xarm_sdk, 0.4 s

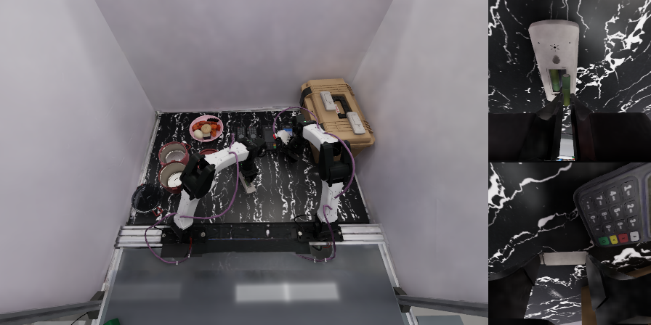R 395 -240 32, 10 17 -98, 88 -48 0, 61. L 252 5 49, 5 1 -100, 37 -93 1, 9. Camera -179 32 952, 50 0 -86, -1 -100 0
right.set_servo_cartesian([395.1, -240.5, 31.7, 179.8, -11.6, 61.2])
right.set_gripper_position(564)
left.set_servo_cartesian([251.9, 4.8, 48.8, 179.6, -2.7, 21.6])
left.set_gripper_position(87)

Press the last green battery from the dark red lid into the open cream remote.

right.set_servo_cartesian([395.0, -240.4, 31.7, 179.7, -11.6, 61.2])
right.set_gripper_position(514)
left.set_servo_cartesian([252.1, 9.5, 38.0, 180.5, -2.3, 21.5])
left.set_gripper_position(0)
